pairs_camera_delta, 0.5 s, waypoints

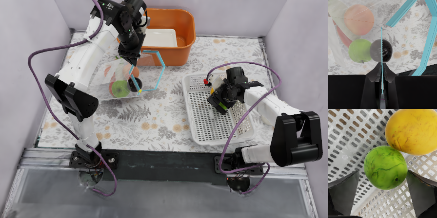R 277 -27 918, -17 7 98, 64 -75 16, 78. L -110 -179 746, 12 14 98, 95 27 -15, 1. Camera 853, 2 -46 -89

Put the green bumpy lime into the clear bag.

R: position x=-2 y=-7 z=+12 rotation rx=+1.8 ry=-0.2 rz=+0.1 grip=-40 | L: position x=+6 y=+3 z=-7 rotation rx=+1.1 ry=+1.0 rz=+0.5 grip=-1
